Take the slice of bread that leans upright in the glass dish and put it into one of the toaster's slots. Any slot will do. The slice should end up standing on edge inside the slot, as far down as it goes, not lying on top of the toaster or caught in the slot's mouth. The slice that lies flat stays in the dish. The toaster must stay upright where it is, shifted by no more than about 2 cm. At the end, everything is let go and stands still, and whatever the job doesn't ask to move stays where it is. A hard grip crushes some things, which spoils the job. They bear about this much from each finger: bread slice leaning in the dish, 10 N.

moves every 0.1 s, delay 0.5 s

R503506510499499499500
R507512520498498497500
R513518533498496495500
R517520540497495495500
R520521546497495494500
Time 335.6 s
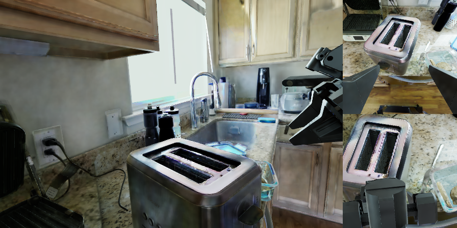C510 R548523331436565541553499585087

R521521548497495494500
R522522549496494494500
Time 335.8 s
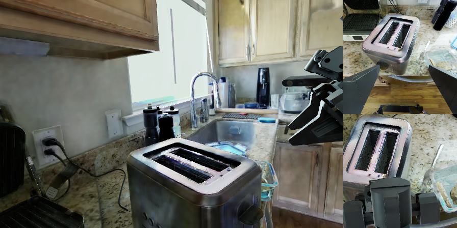C510 R549525333436566540553500585087

R522523549496494494500
R519525548496496494500
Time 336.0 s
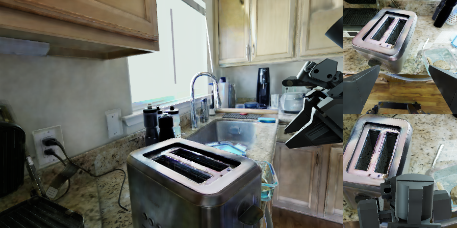C510 R552529340437569537551500586087

R516527548497498493500
R508530541497498494500
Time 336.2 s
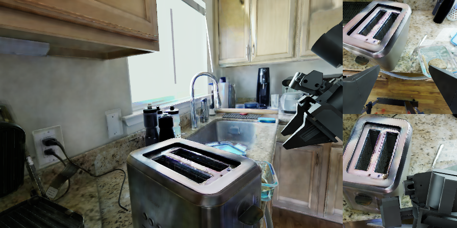C510 R556533350439572533548501588087

R502530534497497495500
R496526523498496496500
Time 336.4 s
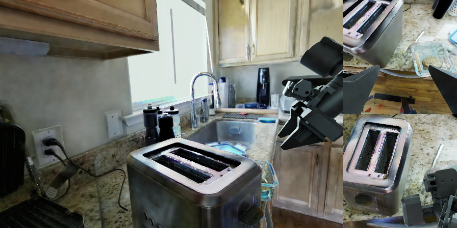C510 R561538360441575528545502589087

R493521514498495497500
R493514506499496498500
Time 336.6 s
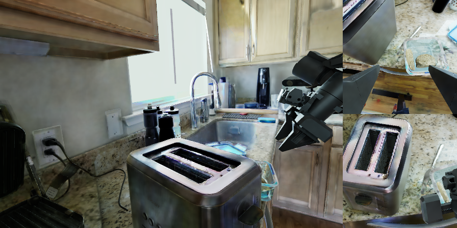C510 R564543370443579525543503590087

R494508503500496499500
R497502501
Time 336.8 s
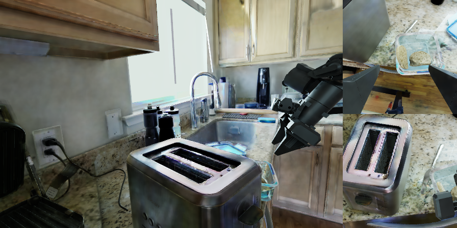C510 R566550378446581522542503591087

hold
hold
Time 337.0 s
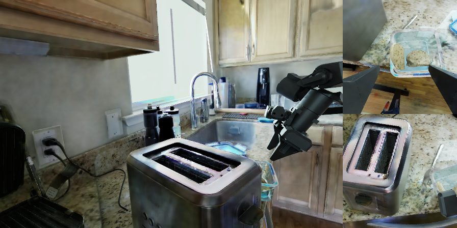C510 R565555382448583519539504592087

hold
hold
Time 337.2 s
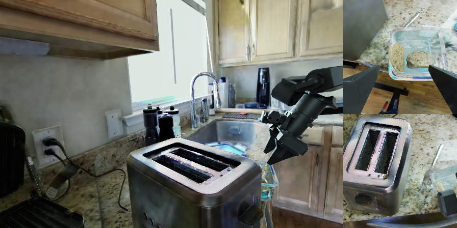C510 R564558383448584517537504593087

R494506501
R489513501
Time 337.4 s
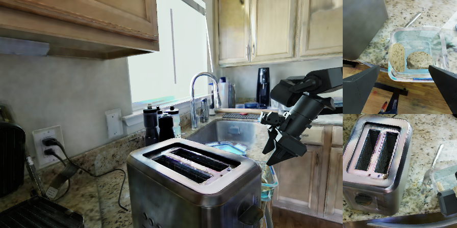C510 R563558383448584516535504593087

R484518502
R482520503
R485518504
R487515504
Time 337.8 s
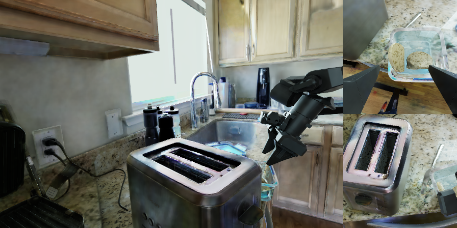C510 R563558383448584516535504594087

R491510503
R493507503
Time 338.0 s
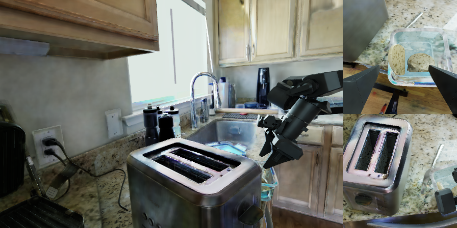C510 R560561383448584516535504594087

R496503502500500500482
R499502502500501500482
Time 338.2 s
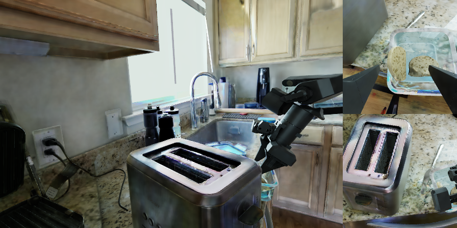C510 R557565384448584516535504594087

R501500502500501500477
R501500502500500500490
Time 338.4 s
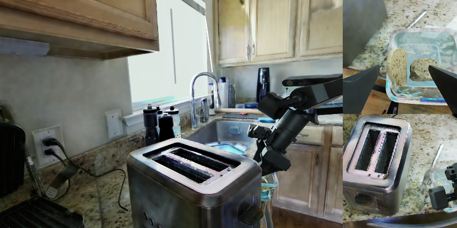C510 R555568384448584516535504594087

R501500502500500500475
R501500502500500500491
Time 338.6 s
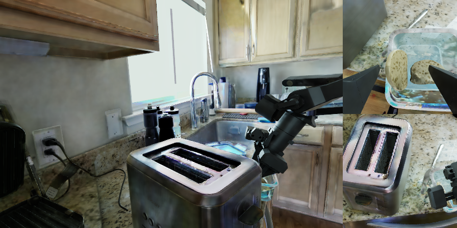C510 R553569385448584516535504594081

R500499502500500500476
R500500502500500500492
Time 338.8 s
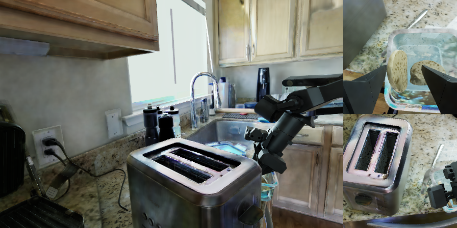C510 R553570385448584516535504594061

R500500501500500500483
hold
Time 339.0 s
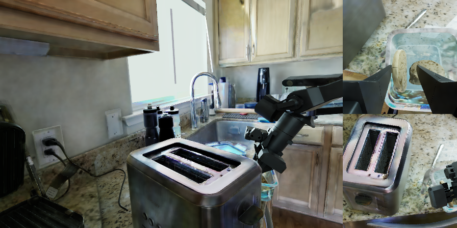C510 R553570385448584516536504593044

R500499500500500501495
hold
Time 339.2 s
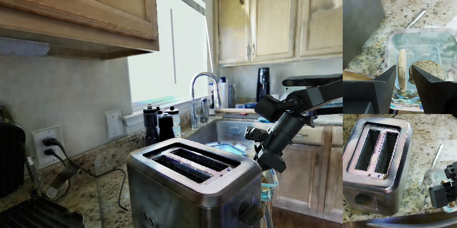C510 R554570386448584516536504593027

hold
hold
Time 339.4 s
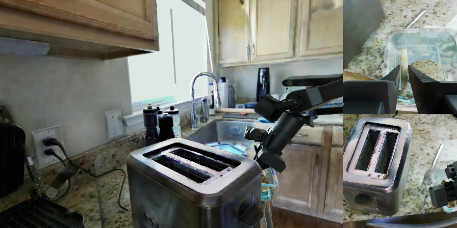C510 R554570386448584516536504593014

hold
hold
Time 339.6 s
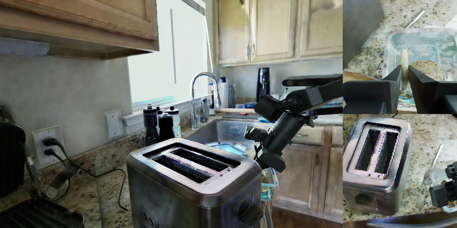C510 R554570386448584516536504593010

hold
hold
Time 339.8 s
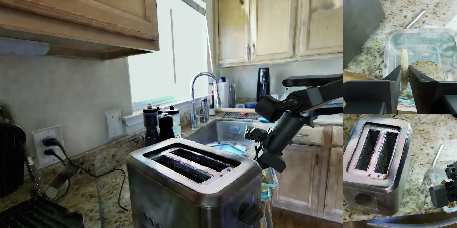C510 R554570386448584516536504593010

R500488499
R499475499
R497457496
R494447493
R489441487502506501500
R485441483503512503500
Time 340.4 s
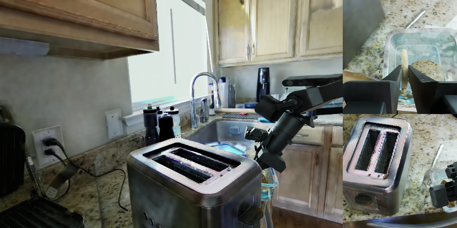C510 R554569386448584516536504593010

R481444477503515504500
R479448474503515504500
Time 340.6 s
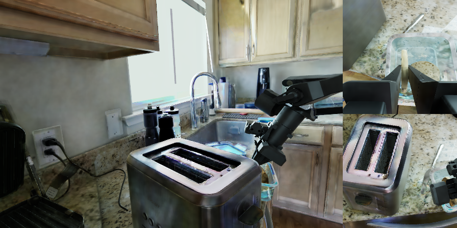C510 R553563386448584516536504593010

R475453468503515504500
R472456465503515504500
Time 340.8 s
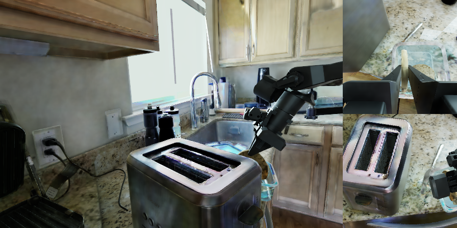C510 R552552384448584517536504593010

R469463461503515504500
R467469459503516504500
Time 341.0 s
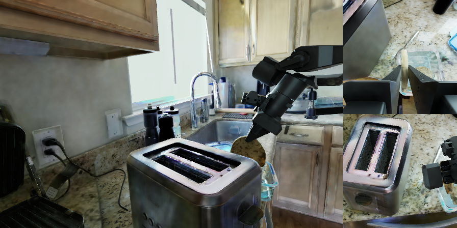C510 R548540381448582524545502589010

R468480460503514504500
R470488463502512504500
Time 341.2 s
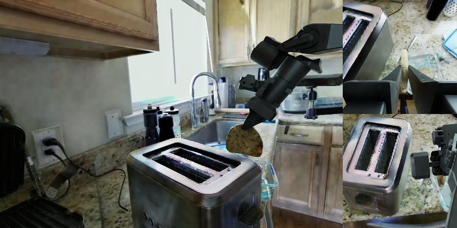C510 R544530375450581531554501584010

R477498472501508502500
R483502478501505501500
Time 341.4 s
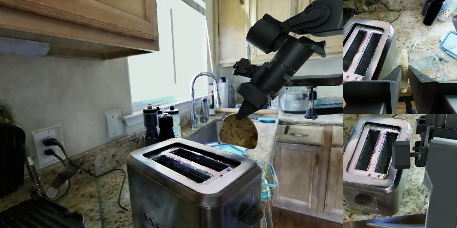C510 R537522368451579538562500579010

R491504488
R494504493
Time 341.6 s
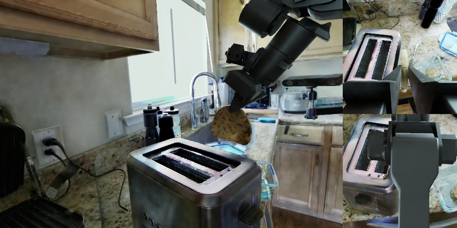C510 R530516359454576545570499572010

R497501498
hold
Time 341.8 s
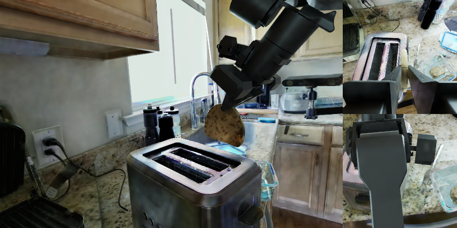C510 R525515351456575550575499567010

hold
hold
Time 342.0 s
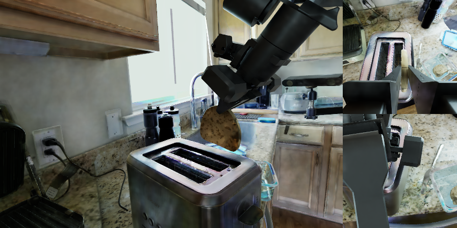C510 R522515347457574552576499565010

hold
R495500504501500501500
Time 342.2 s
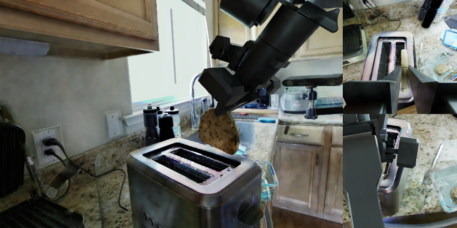C510 R521516346458574552577499564010

R489501506503500502500
R485504511504501503500
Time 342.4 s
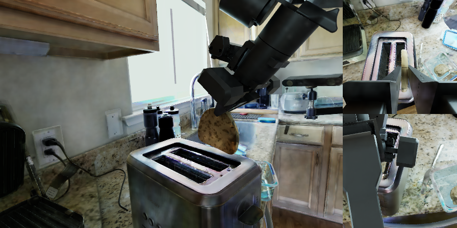C510 R521516346458574552577499564010

R483506514503501503500
R485511513502501502500
R489514512
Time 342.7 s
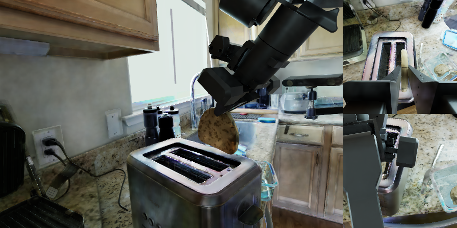C510 R520516346458574552577499564010

R493520507499500499500
R496525504497500497500
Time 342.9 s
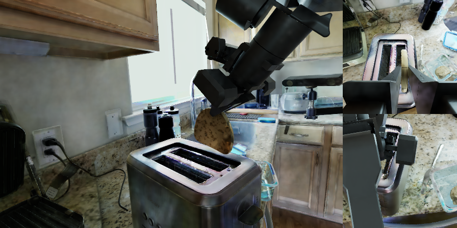C510 R518516348456572554577499564010

R497529502494500495500
R497531502493500494500
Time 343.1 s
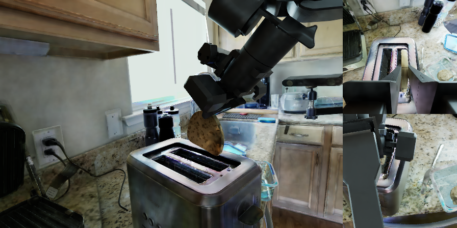C510 R515518351456570555578499563010

R498528502493500494500
R497525501493499495500
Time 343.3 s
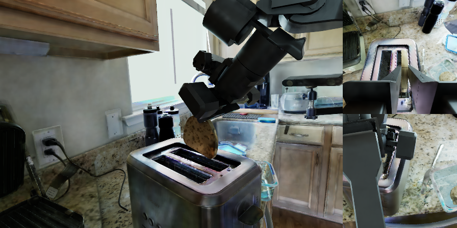C510 R513521353455570556578499563010

R499519502494500496500
R499514501496500497500
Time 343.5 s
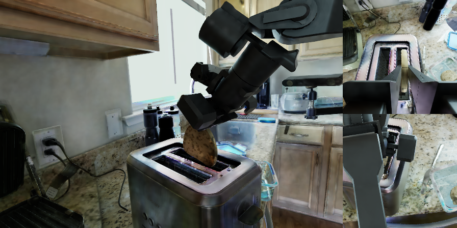C510 R512527353457573554578499563010

R499510501
R499506500
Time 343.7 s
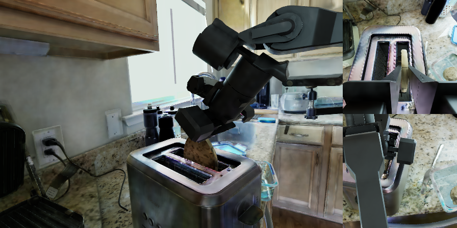C510 R512533354461577550578498563010

R499504500
hold
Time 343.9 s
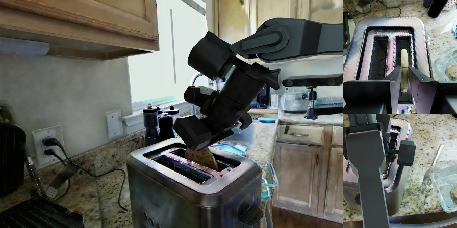C510 R511537354463580547577499563010

hold
hold
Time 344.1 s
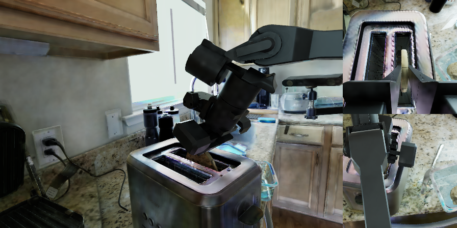C510 R512540354465582545578499563010

R500499499500500500508
R500499500500500500508
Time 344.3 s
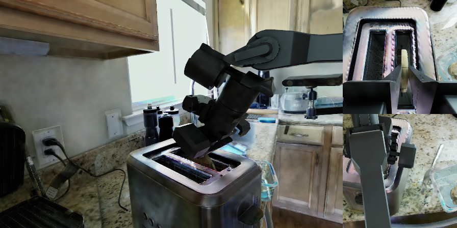C510 R511541354465583545578498563010

R500499500500500500505
hold
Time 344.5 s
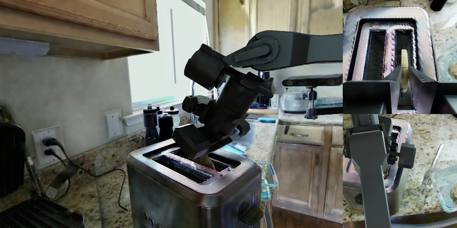C510 R511542354465583545578498563010

hold
hold
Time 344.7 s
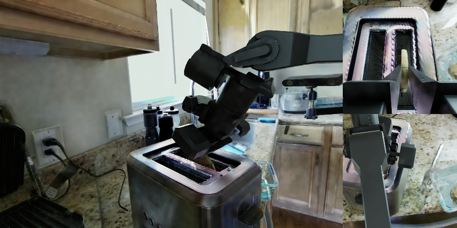C510 R511541354465582545578498563012

R503493499
R505486497
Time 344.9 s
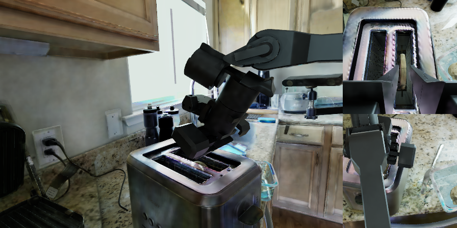C510 R511541354465582545578499563019

R513476492500498500516
R520470487500496500516
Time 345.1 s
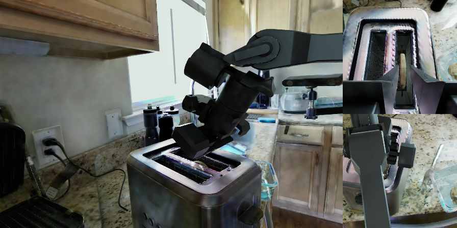C510 R511541354465582545578499563019

R528468483500495500524
R531470480500495500515
R529478482500495500525
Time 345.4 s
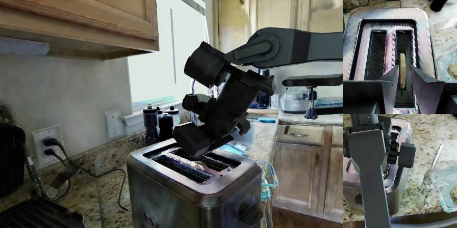C510 R512540354466583545578498563019

R523484484500496500515
R515490490500497500525
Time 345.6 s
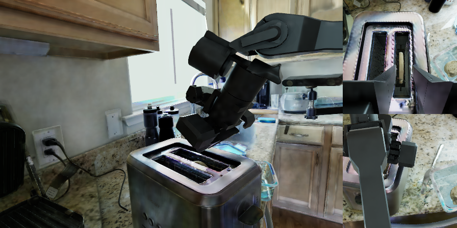C510 R515535352465583544577498564032

R510493494500498500515
R505497497500499500508
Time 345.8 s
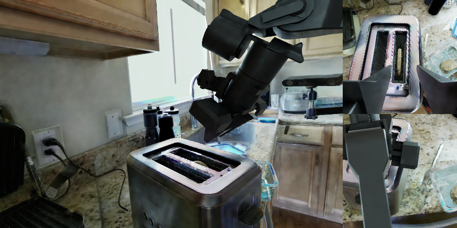C510 R520528349463583543574499567049

R502499499
hold
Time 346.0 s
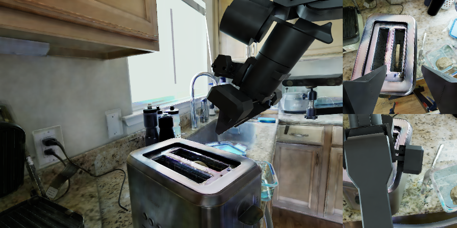C510 R526523345462582541572499569066

hold
hold
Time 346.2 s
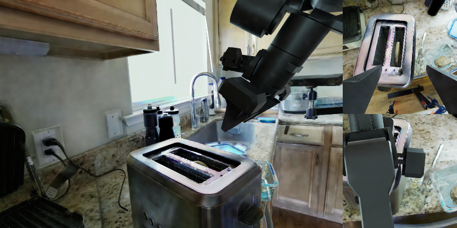C510 R528521344461582541571499570083

hold
hold
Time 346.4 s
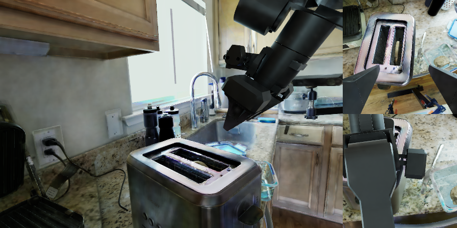C510 R529521343461583540571499571086

hold
hold
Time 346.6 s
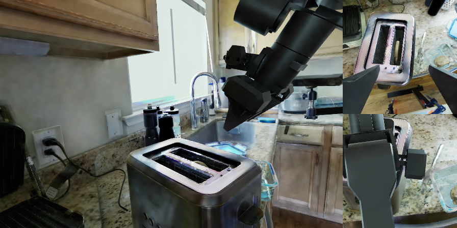C510 R529521343461583540571499571086

hold
hold
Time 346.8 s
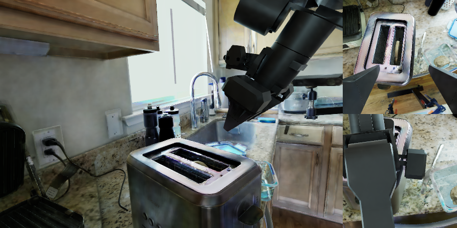C510 R529521343461583540571499571086

hold
hold
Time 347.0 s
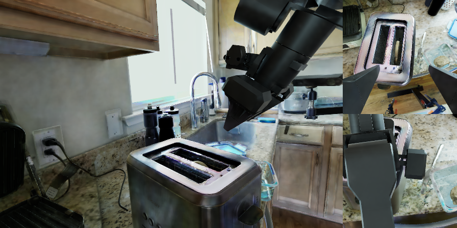C510 R529521343461583540571499571086

hold
hold
